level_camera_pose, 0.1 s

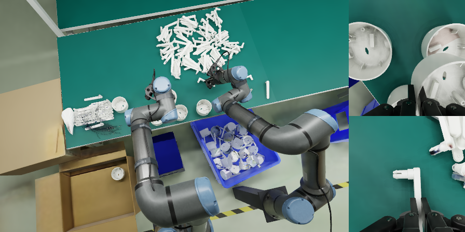R 208 1201 563, -43 87 26, 51 0 86, 7. L -46 1100 376, 2 100 6, 31 -7 95, 5. Camera 1231, 0 96 27, 100 0 0
R552800391457587526551500586007 L489775344502600506531493595005

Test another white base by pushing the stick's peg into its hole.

R552800391457587526551500586000 L505776355503600506542493590000
